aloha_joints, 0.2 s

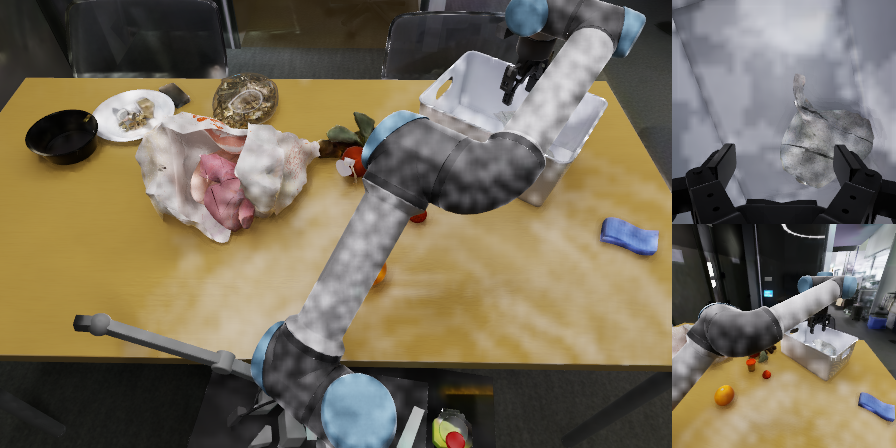R joints -209 -40 26 -76 -91 -75, 766 -280 181, -2 -1 -100, 72 -70 0, 75. Camera -214 -2 852, 61 10 -78, 16 -99 -1
[-3.652, -0.697, 0.454, -1.319, -1.590, -1.309, 0.88]

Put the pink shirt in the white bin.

[-3.660, -0.699, 0.432, -1.300, -1.567, -1.318, 0.88]
